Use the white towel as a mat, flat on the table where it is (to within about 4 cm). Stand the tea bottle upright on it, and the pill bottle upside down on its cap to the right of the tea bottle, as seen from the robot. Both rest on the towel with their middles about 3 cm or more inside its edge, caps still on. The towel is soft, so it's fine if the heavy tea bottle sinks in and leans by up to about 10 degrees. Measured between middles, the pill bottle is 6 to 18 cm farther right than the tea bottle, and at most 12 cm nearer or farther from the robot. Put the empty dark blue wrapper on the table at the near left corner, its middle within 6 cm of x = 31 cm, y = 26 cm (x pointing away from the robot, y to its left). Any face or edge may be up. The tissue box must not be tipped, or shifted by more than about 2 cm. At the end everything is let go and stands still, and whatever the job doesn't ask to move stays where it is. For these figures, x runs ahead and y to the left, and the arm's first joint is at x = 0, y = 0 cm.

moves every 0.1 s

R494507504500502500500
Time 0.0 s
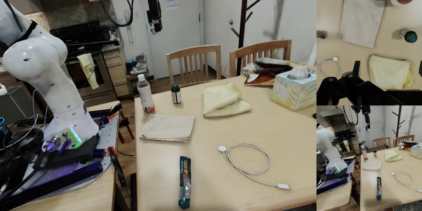C531 R499524416503600493506506600088e384440385

R488515509501503500500
R476529517502506501495
R467539525503509500495
R458549530503511500491
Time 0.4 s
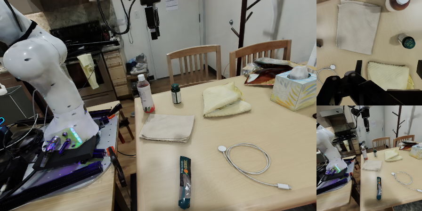C531 R494532421500600494512505599083e383440385

R452553531503513499495
R450553530503513498492
R451551528503514498500
R456544523503513497494
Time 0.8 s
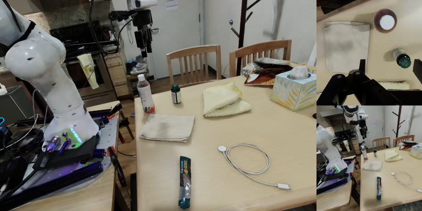C531 R481548432498600497523504597074e380441385

R462538519503511497500
R470529514503509497500
R476523511503508497500
R485513506502506498500
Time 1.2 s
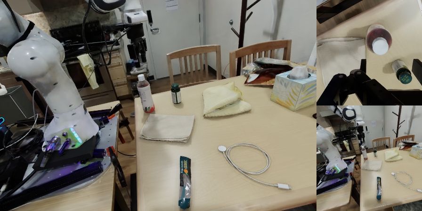C531 R472558437498600499531502595072e378441385

R491506502502504498500
R496501500501502498500
R497499500501502498500
R497498500501502498500
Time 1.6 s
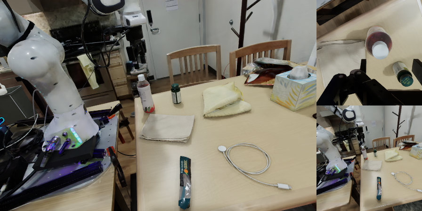C531 R471559437498600499532502595072e378441385

R497498500501502498500
R497499500
R497499500
R498500500
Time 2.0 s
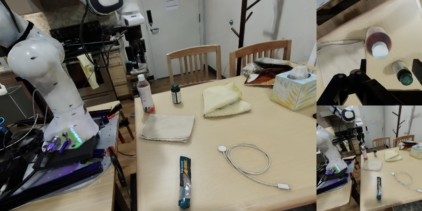C531 R471559437500600500534500594072e376442384

hold
hold
hold
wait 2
R498512498
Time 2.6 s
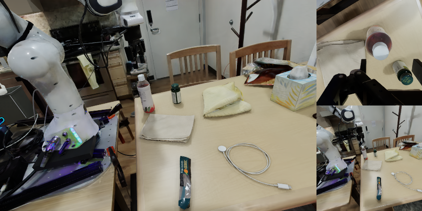C531 R470559437501600500534500594072e375442384

R496524496
R494537495
R494545495
R495542498
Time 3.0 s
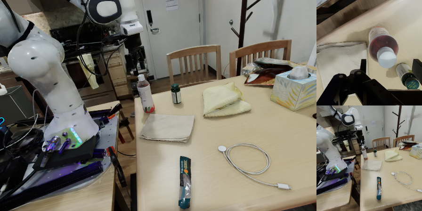C531 R469567435502600500534500594072e378441385

R497536500
R499523502500499502494
R500513503501499502494
R501506503501499501495
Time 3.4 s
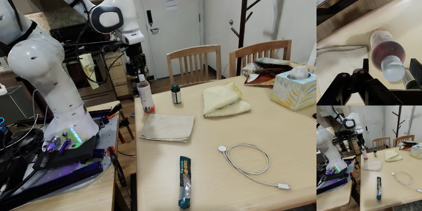C531 R468574434501600500534500594066e384440387

R501503503
R501502502
R500502502
R500502501
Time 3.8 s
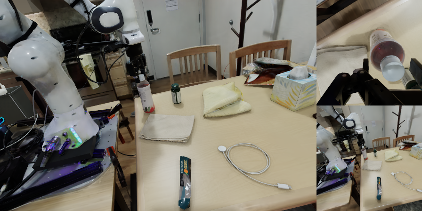C531 R468574435501600500534499594066e384440387

R500501501
R501501501
hold
R501499501500499501489
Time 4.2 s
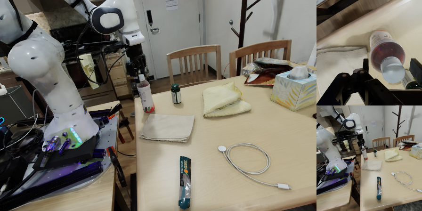C531 R468575435501600500533500594065e385440387

R501499501500500500489
R501498501500500500491
R501498501
hold
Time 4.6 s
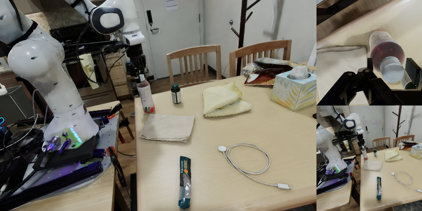C531 R469575435501600500533499594055e385440387

hold
hold
hold
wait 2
R500500499500500501460
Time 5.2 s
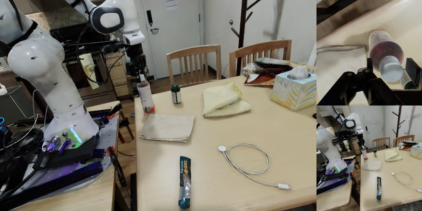C531 R469575435501600501533499594054e385440387

R500500499500500501460
R500500499500500501460
R500500499500500501460
R500500499500500501468
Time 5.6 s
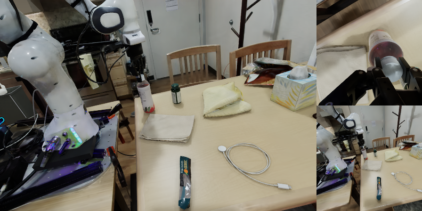C531 R469575435501600500533499594032e385440387

R500500499500500500469
R500500499500500500469
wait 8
R500488499
R500475499
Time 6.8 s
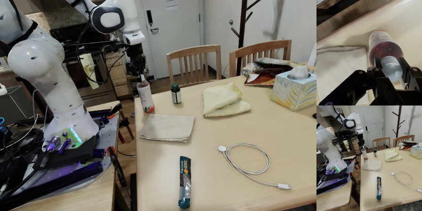C531 R468574435499600500533500594032e384440387

R506456493500503500490
R514438488500505498490
R525441478500508496490
R531451469500510495490
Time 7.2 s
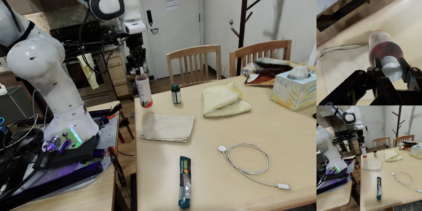C531 R471563432496600501539500592032e378441385

R533465461499511495490
R526478468498509496490
R527485468498509497490
R529489468498510497490
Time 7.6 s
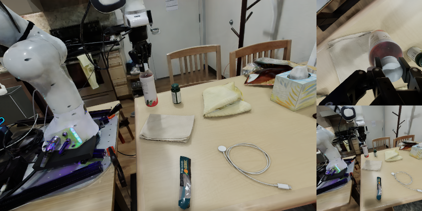C531 R478558421498600502548499588032e376442386

R533490464498511497490
R529491472498509497490
R531498473497509498490
R533504473497510498490
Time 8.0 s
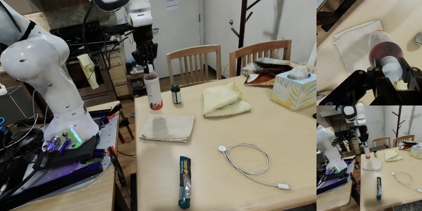C531 R483558412498600502557500582032e379441387

R533507474498510497490
R531517477498509497490
R527523483498508497490
R522522490497505497490
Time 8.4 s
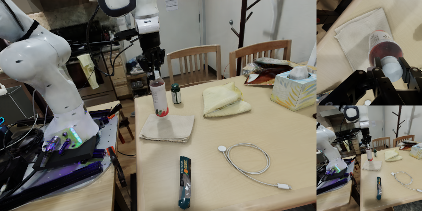C531 R489563405497600502563500578032e387439389

R517521495497504497490
R513519499497503497490
R511516500497502496490
R510510500497502496490
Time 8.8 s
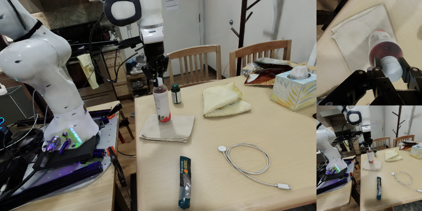C531 R491570404496600502564500577032e395438389

R509508500497501496490
R508506500497501496490
R507507500497501496490
R504507499497501496490
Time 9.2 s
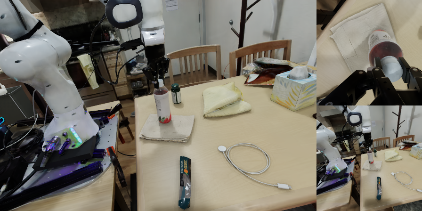C531 R491572404497600502564500577032e397438389

R502506499497501496490
R499505498497502496490
R496505498497501496490
R496504498497501496490
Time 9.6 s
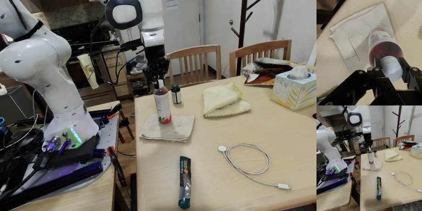C531 R491572404497600502564500577032e397438389

R497504498497501496490
R497503498497501496490
R497503498497501496490
R497503499497501496490
R497503499497501496490
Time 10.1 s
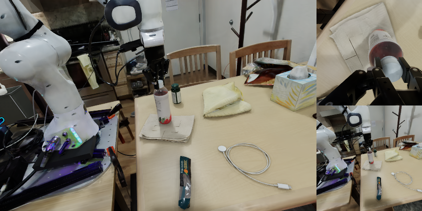C531 R491572404498600502564500577032e396438389

R497502499497501497490
R497502499
R498502499
R499502499
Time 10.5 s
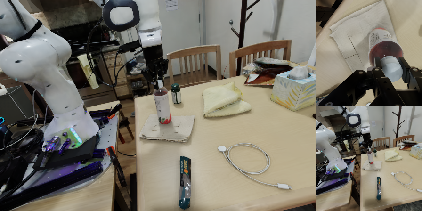C531 R491572404500600500564500576032e395438389

R499502499
R499502499
R499502499
R499502499
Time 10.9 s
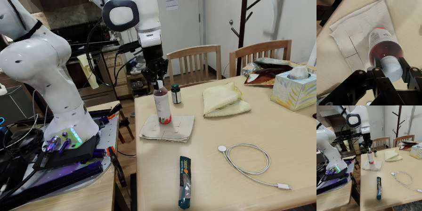C531 R491573404501600500565500576032e395438389

R499502499500500501535
R499501500500500501535
R499501500501500501535
R500500500501500501526
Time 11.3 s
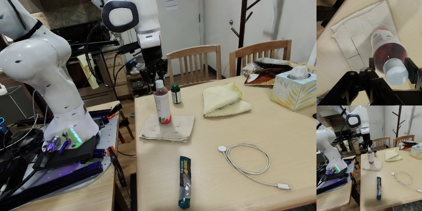C531 R489573403500600499565501576054e395438389

R503498501501500500517
R504498502501500500508
R504498502
R504498502
R503498502
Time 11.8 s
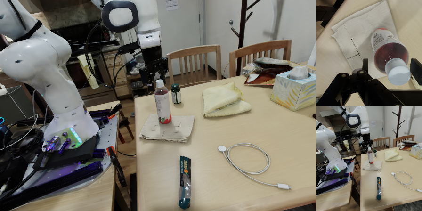C531 R490573403500600499565500576067e395438389

R503498501
R502499501
hold
hold
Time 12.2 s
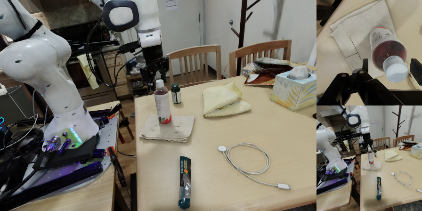C531 R491573403501600499565500576067e395438389

R499489501
R499477501
R504464489501505501500
R510455476500510500500
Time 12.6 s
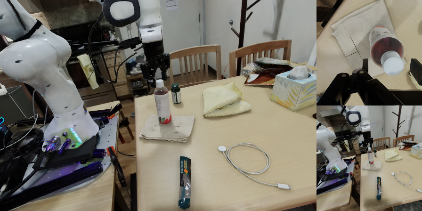C531 R492568402500600500566500575067e394438389

R518473455500518499500
R524496439500524499500
R525520430499528500500
R527536426498529502500
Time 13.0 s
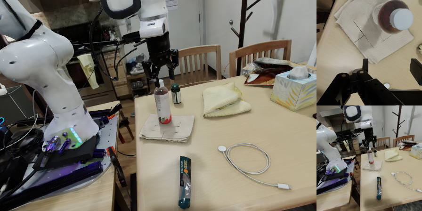C531 R498564386502600502582498558067e395438388

R527545426498530502500
R525549426498530502500
R519550426499530502500
R513549425499530502500
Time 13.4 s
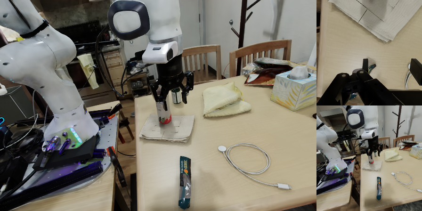C531 R504577363501600502595499530067e413439382

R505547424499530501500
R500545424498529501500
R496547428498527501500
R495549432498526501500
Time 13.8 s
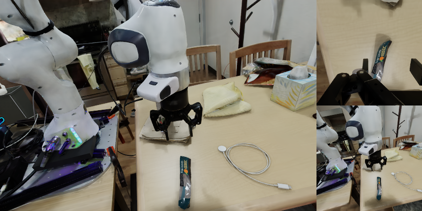C531 R502590340501600501600499501067e427442373

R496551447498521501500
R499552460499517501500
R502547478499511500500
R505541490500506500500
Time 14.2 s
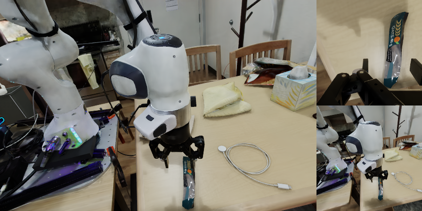C531 R500604327499600500599501485067e438448365

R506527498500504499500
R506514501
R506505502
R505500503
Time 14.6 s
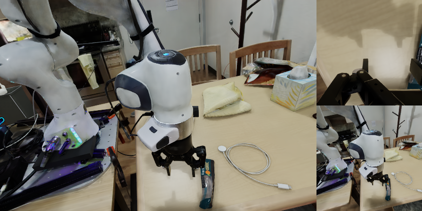C531 R501609326499600500599501483067e443452362

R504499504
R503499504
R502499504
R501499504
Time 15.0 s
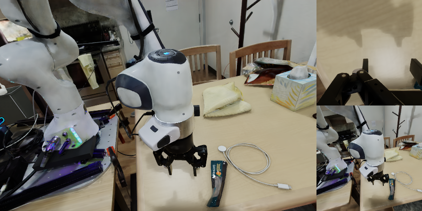C531 R502609326500600500598500483067e443452362

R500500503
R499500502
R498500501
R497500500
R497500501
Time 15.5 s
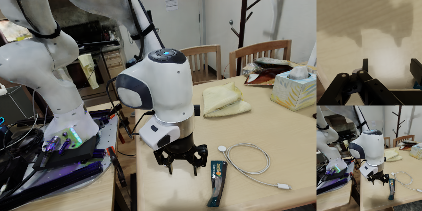C531 R502609327500600500598500482067e443452362

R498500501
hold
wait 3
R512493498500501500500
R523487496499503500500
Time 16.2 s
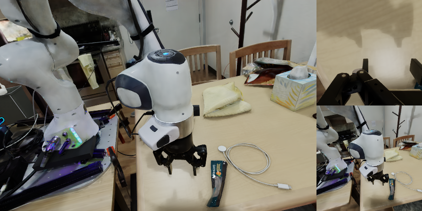C531 R502609327501600500598499481067e443452362

R543478492499506501500
R558470490500508502500
R562481487500508502500
R560495485500508502500
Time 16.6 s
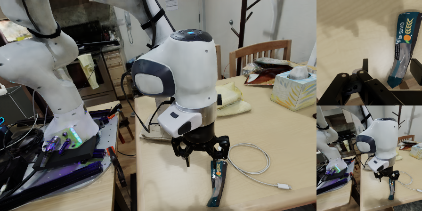C531 R517601325503600500597497474067e445453364

R540517487500506503500
R523534489500504504500
R511533492500502504500
R506524493500501503500
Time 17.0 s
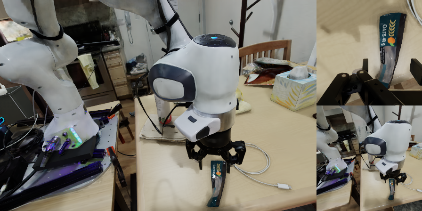C531 R524606324501600501596499471067e451457362

R507513493
R507506493
R506503494
R505503494
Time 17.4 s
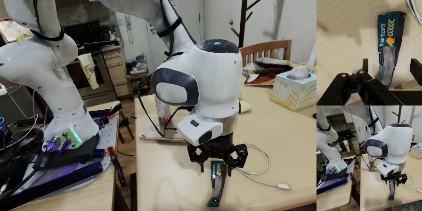C531 R525608323501600500596499470067e453459361

R503504496
R502504498
R500503499
hold
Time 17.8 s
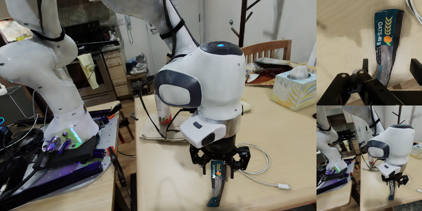C531 R526609322501600499596499470067e454460361

hold
R499498501
R499498501
R499498501
